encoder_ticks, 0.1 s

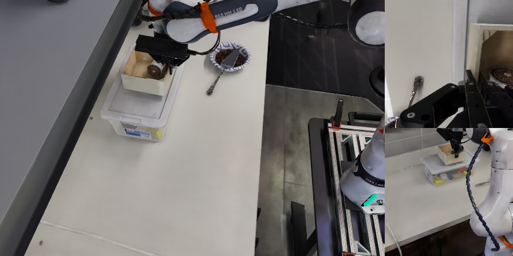R joints -20 19 4 -98 -4 118 80, 629 -168 184, 0 0 -100, 100 -6 0, 6. Camera 434 612 972, 9 -59 -80, -99 -16 0
1821,2259,2097,931,2005,3385,2956,6

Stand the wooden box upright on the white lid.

1824,2296,2099,991,2010,3359,2954,0
